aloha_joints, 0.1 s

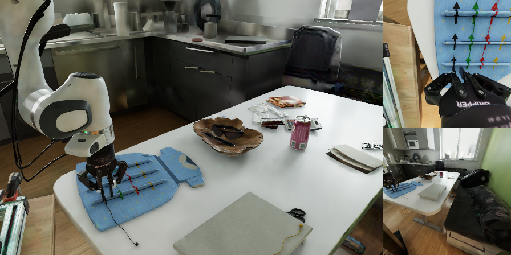R joints 44 12 -6 -162 12 176 109, 289 201 39, 1 0 -100, 99 12 1, 20. Camera 277 -510 572, 32 84 -44, 93 -36 0
[0.771, 0.216, -0.098, -2.834, 0.214, 3.078, 1.905, 0.23]

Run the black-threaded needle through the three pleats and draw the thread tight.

[0.873, 0.169, -0.135, -2.824, 0.170, 3.012, 2.002, 0.23]
